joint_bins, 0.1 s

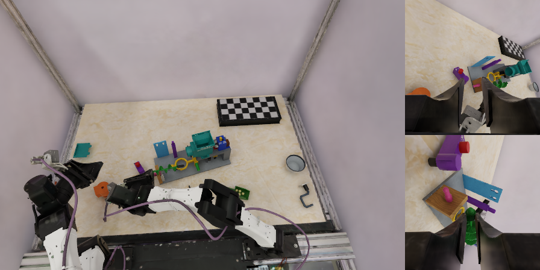R joints 74 132 104 -28 51 -43, 284 145 119, 84 12 -54, 53 10 84, 16. L joints 28 36 33 -12 41 -26, 266 306 252, 95 -24 -21, -8 -81 58, 32. Camera -131 -43 983, 56 -3 -83, -6 -100 0

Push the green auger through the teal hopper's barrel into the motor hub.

127 127 125 136 126 121 0 128 128 128 128 128 128 87
